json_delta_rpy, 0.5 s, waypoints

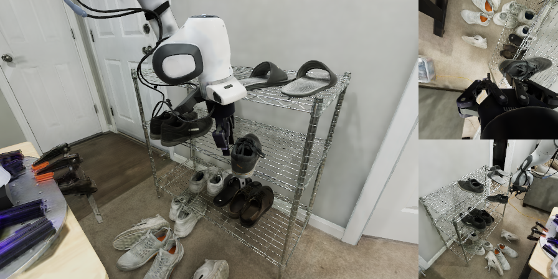R 536 -237 4, 17 -7 -98, 90 43 12, 49. Camera 118 -570 316, 63 62 -47, 69 -72 -3

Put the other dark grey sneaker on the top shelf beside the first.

{"arm": {"position": {"x": 54.3, "y": -5.2, "z": -27.6}, "rotation": {"roll": -1.8, "pitch": -2.4, "yaw": 3.7}}}
